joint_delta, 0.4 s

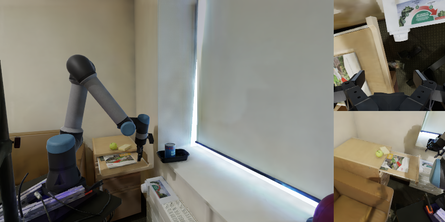R joints -227 -78 132 -138 -74 1, 416 -149 81, 13 26 -96, -73 -63 -27, 85. Camera -458 -813 531, 88 45 -13, 46 -89 1

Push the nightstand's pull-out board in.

R401676578274572421500
